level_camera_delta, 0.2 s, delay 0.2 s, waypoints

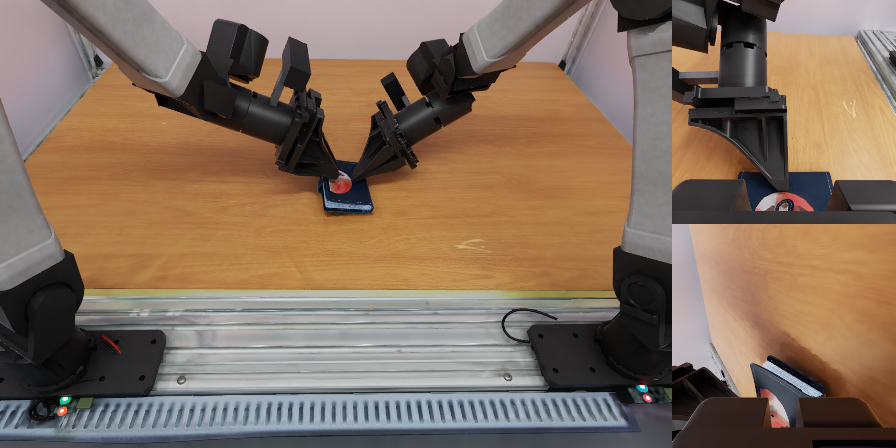R 43 389 488, -83 55 -13, 55 84 3, 0. L -1 373 481, 90 42 9, 10 -2 -99, 16. Camera 425, 2 71 70, 100 -2 0

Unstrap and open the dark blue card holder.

R504516501503501490500 L488507498499497501484
